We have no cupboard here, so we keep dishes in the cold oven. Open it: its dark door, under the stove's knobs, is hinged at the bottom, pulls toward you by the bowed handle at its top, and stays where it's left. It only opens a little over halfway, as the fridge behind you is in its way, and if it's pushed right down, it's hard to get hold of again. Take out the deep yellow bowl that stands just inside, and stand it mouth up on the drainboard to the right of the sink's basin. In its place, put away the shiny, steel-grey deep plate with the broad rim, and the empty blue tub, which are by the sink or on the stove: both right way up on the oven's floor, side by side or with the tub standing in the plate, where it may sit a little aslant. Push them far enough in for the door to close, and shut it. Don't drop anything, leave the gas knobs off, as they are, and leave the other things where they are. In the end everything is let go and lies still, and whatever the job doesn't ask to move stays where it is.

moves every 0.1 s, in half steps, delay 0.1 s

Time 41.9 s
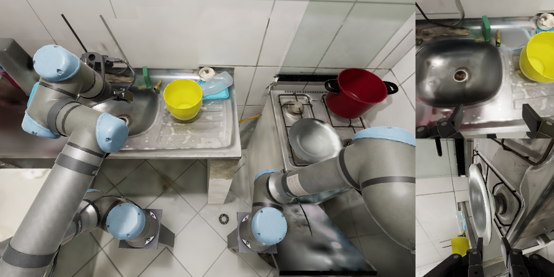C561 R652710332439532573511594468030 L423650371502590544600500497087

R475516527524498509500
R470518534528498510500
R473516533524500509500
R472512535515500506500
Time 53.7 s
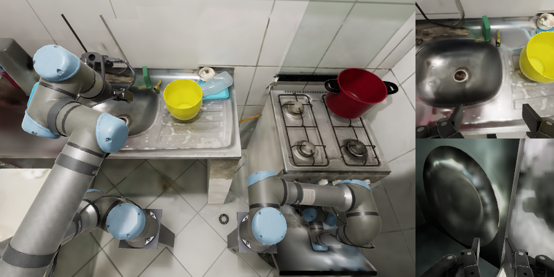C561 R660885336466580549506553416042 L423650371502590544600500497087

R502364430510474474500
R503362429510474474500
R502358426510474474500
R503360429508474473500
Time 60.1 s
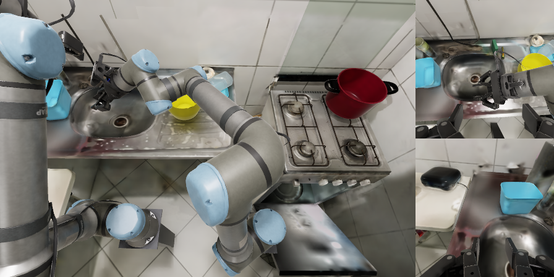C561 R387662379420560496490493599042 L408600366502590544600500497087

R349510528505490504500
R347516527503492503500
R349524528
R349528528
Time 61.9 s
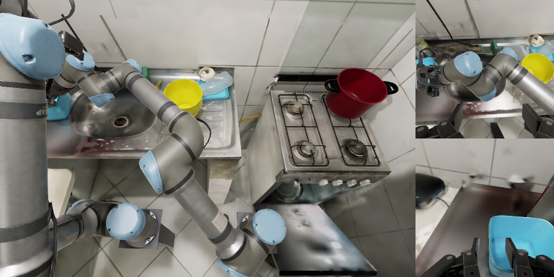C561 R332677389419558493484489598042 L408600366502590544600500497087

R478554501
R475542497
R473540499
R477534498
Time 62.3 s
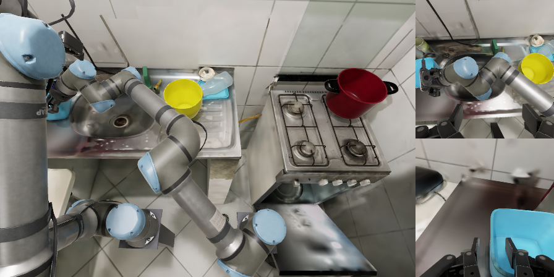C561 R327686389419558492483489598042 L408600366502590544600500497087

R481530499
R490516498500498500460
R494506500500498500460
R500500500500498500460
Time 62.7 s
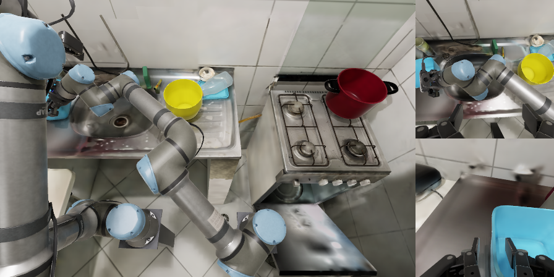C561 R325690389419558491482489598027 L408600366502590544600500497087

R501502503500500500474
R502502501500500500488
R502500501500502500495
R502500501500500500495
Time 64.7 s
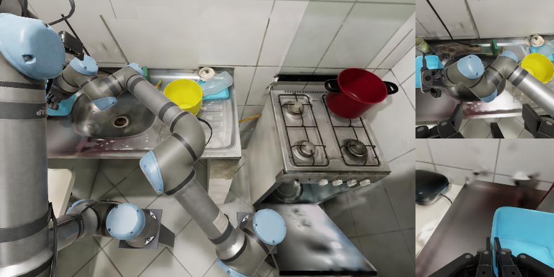C561 R334677387419558491482490598006 L408600366502590544600500497087

hold
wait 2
R513500494
R526498486501502498494
R562490470
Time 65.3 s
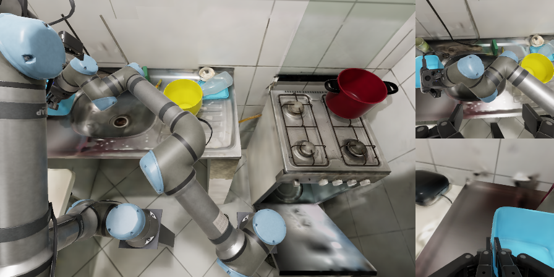C561 R336678386419559491482490598006 L408600366502590544600500497087

R589480460503504497494
R625476444501504496494
R641472435502506494494
R654472429502506494494
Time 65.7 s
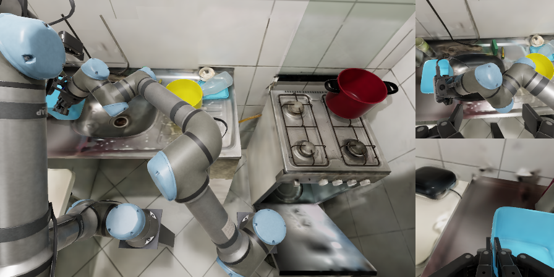C561 R355675376421561493484490598006 L408600366502590544600500497087

R652472428502506494495
R653472431502506494495
R653472431502506494494
R656474434502506494494
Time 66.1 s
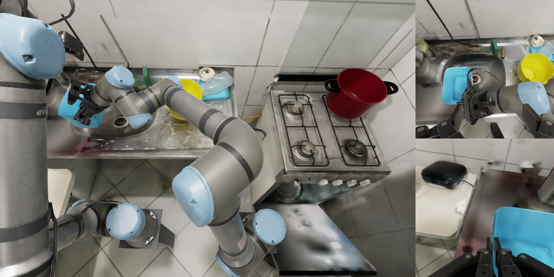C561 R383670363423564497487489599006 L408600366502590544600500497087

R658478437500506494494
R662480442500508494494
R662480447500508494494
R664482454502508494495
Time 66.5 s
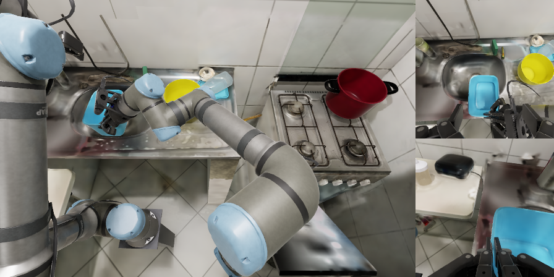C561 R412666352426567500491490599006 L408600366502590544600500497087

R665484456500508494494
R667486463500510494494
R669488469501512492494
R669490475501512492494
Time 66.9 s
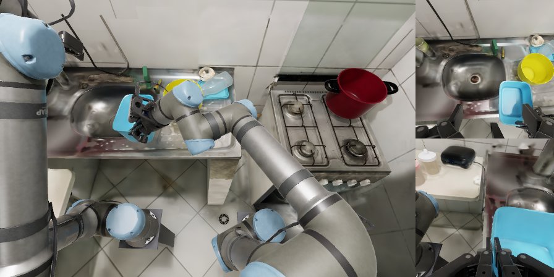C561 R443663345429570505497490599006 L408600366502590544600500497087

R670492478501512492494
R670494484500512494494
R671496488500512494494
R672498491500514494494
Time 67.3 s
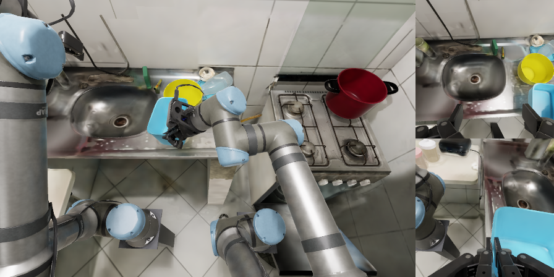C561 R474662342433573510504490599006 L408600366502590544600500497087

R672498491499514491494
R671498488501514492494
R668500483499514491495
R667504474500514494494
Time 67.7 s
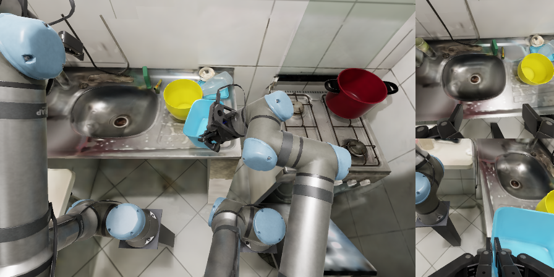C561 R505662340437577515512490599006 L408600366502590544600500497087

R667506468499514491495
R668512462501514492495
R665514456499514491495
R662518449498514493495
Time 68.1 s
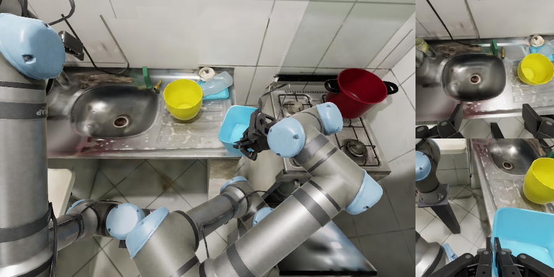C561 R536664333443580520520489597006 L408600366502590544600500497087

R659520444496514492495
R658526437498516493495
R655528433498516493495
R651532426498516495495
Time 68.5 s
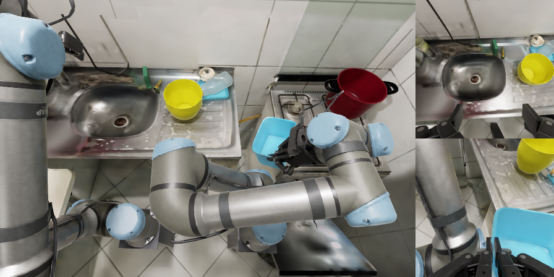C561 R565668322449582525529489595006 L408600366502590544600500497087

R648534422496514494495
R647536420496514494495
R647536420498514495495
R645536419498516495495
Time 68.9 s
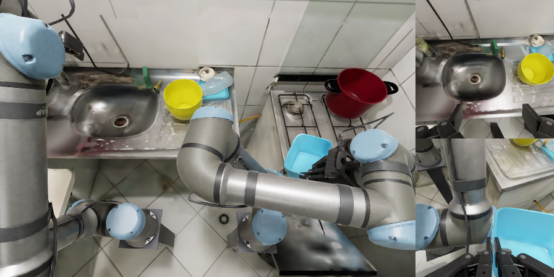C561 R592674308455585527537490592006 L408600366502590544600500497087

R646534417498516493495
R645540419496516492495
R644548421498514495495
R630574431498514495495
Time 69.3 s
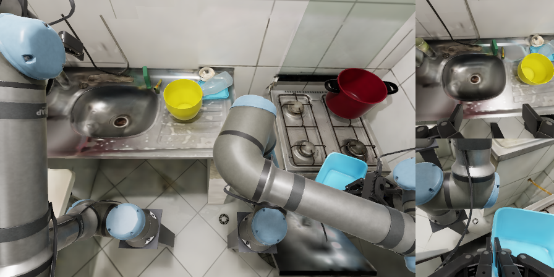C561 R619681293461587530546490588006 L408600366502590544600500497087

R619594437498514495495
R591628455499514497495
R574644468500512500495
R542662485500508500495
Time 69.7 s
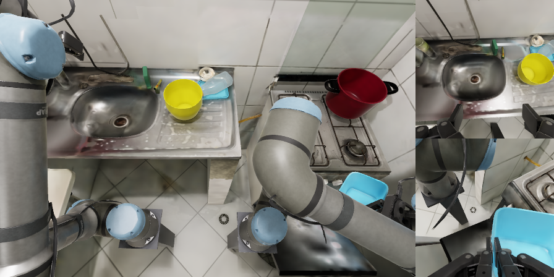C561 R638702284465588532552490585006 L408600366502590544600500497087

R527666497500508500495
R509672505501506503495
R507670509501506503495
R504670508501506503495
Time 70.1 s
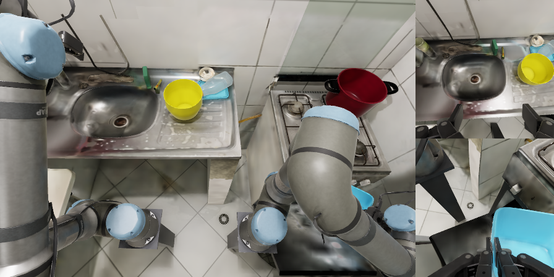C561 R642733284466588534556490582006 L408600366502590544600500497087

R505670508502506501495
R504672508501506503495
R505670510
R504670518501506503495
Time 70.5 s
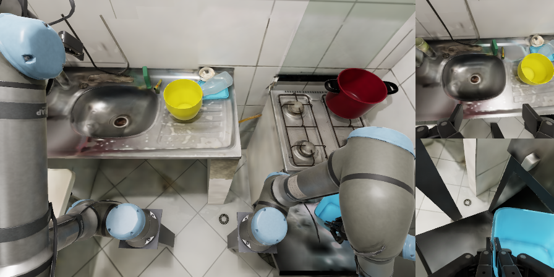C561 R643764285467587535559490580006 L408600366502590544600500497087

R503668527503508503495
R501664543506510507495
R502660558508512507495
R503652578510512508495
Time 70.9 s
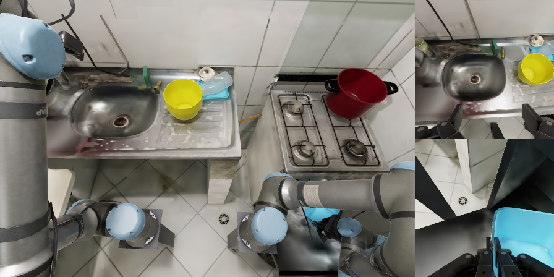C561 R644794292467585540564489576006 L408600366502590544600500497087

R501644590509514510495
R501636601510514512495
R501634607512516513495
R502632610513516511495
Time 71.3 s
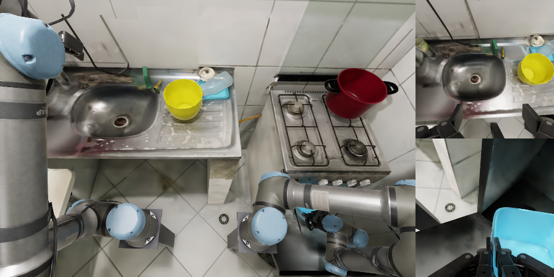C561 R645820309465580549571489569006 L408600366502590544600500497087

R500632609513516511495
R502630611513516511495
R500628615515514512495
R501618624515512512495
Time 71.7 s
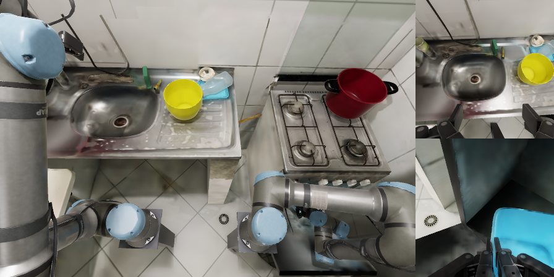C561 R645844329465573559579488561006 L408600366502590544600500497087

R502610629515510512495
R502594629515506512495
R500584621513504511495
R498564591510502508495
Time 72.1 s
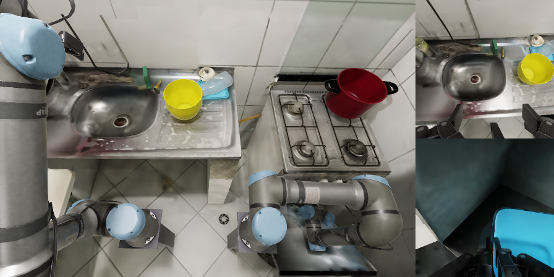C561 R646862352463564567582488556006 L408600366502590544600500497087

R497554565507504505495
R499542536
R499540527503502503495
R499540515
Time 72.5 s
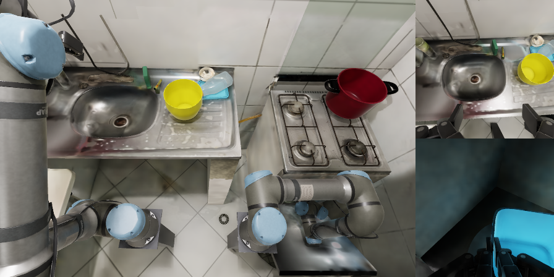C561 R646871362463561570583488554006 L408600366502590544600500497087

R498542512
R497538508
R497534508
R497520503500500500531
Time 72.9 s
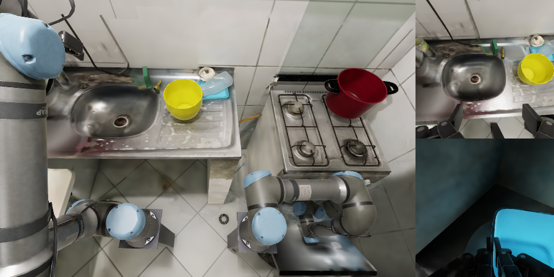C561 R646878363463561570583489554006 L408600366502590544600500497087

R497508503500500500531
R497498501500500500531
R497498501500500500519
R500500500500498500507
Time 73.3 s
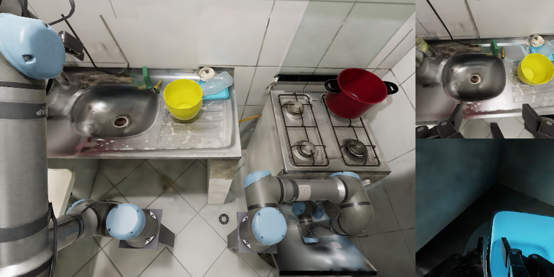C561 R646879364463561570583489554037 L408600366502590544600500497087

hold
hold
hold
hold
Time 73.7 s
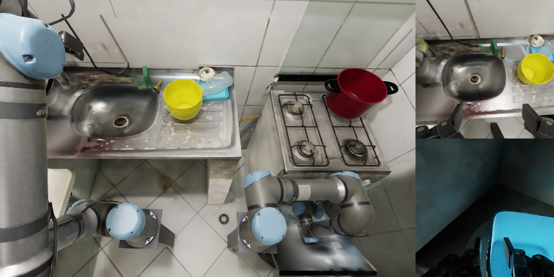C561 R646879364462561570583489555036 L408600366502590544600500497087

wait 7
R503490492
R507478486
R516454468
R525436456
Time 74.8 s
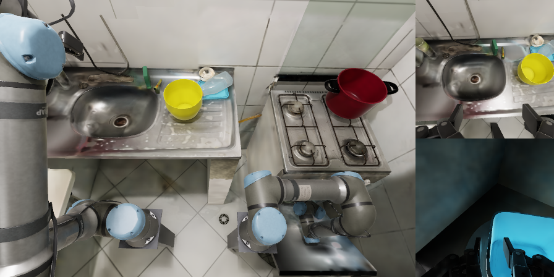C561 R647876361462561570583489555036 L408600366502590544600500497087

R532424437496504500500
R534424430492508499500
R538422409484514498500
R542418396478518496500
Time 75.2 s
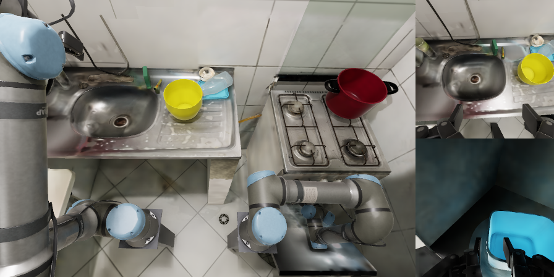C561 R653862349465564568585491552036 L408600366502590544600500497087

R547416385474522497500
R547416383474522497500
R547418383474522497500
R547418383472522496500
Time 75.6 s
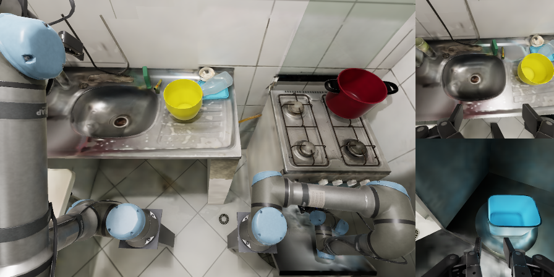C561 R661846328475576560591497541036 L408600366502590544600500497087

R552422383470522495500
R554424381468520495500
R559428381466518494464
R563432380462518494464
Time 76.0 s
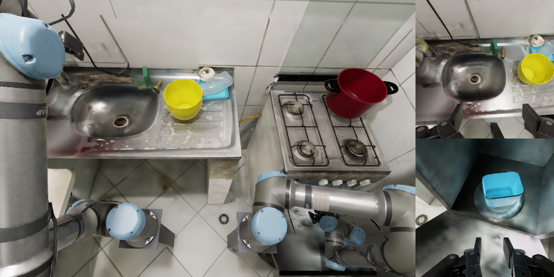C561 R671832306485587546595501530036 L408600366502590544600500497087

R570438381458518493465
R574440380456516492480
R576444381453516493495
R580446380452514493500
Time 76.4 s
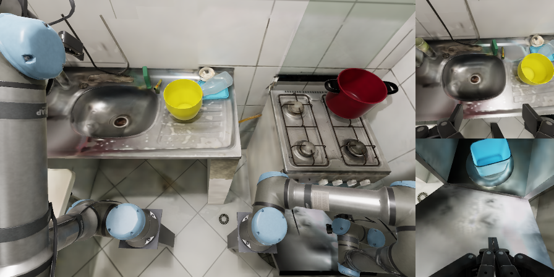C561 R684821285493597522598503519001 L408600366502590544600500497087

R580450380450514492500
R580448382450514492500
R580450380452514493500
R580452380452514493500
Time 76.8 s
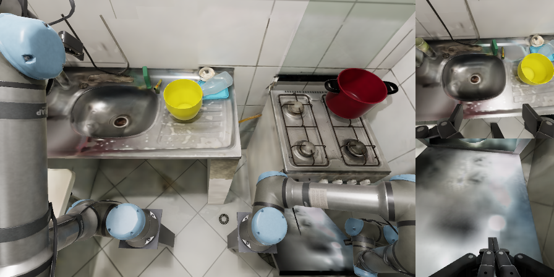C561 R698812263498600490600503509001 L408600366502590544600500497087

R569474372453512493500
R557494368455510494500
R535522376465506496500
R521534391474504497500
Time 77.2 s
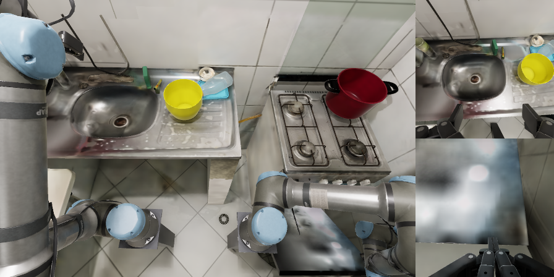C561 R710808240500593463600501503001 L408600366502590544600500497087

R504536425485502499500
R502528449491502501500
R498516478
R498510489
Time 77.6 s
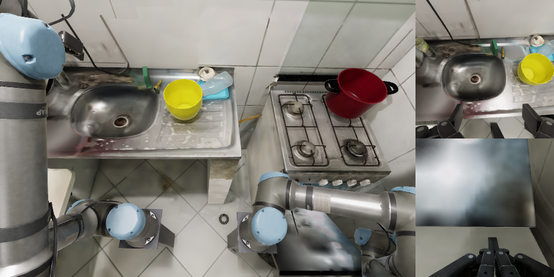C561 R711813229500590456600501502001 L408600366502590544600500497087

R497504497
R496504499
R498504499
hold
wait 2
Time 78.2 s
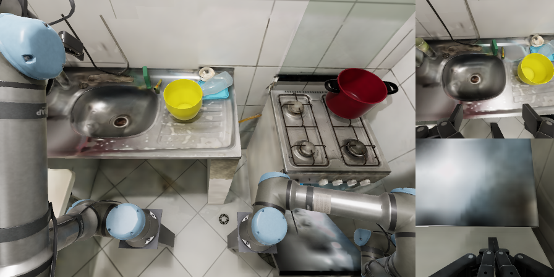C561 R711814229500590456600501502001 L408600366502590544600500497087

hold
R500512496
R500526489
R499546480
R500556477
R499552478
